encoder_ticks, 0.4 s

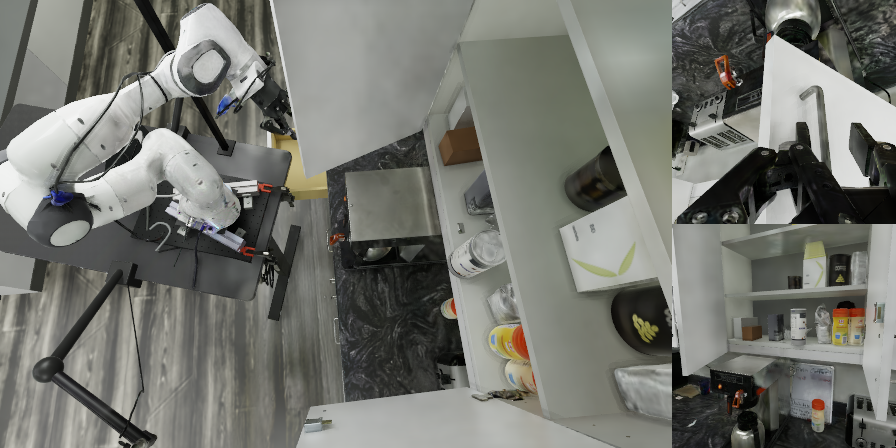R joints 58 -63 -4 -161 -42 106 81, 288 145 607, 58 -19 -79, 30 95 -1, 35. Camera 491 -353 1421, -6 30 -95, 98 19 0
2707,1332,2004,217,1567,3255,2975,35

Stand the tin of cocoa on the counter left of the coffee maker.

2710,1221,1968,239,1617,3106,2845,35
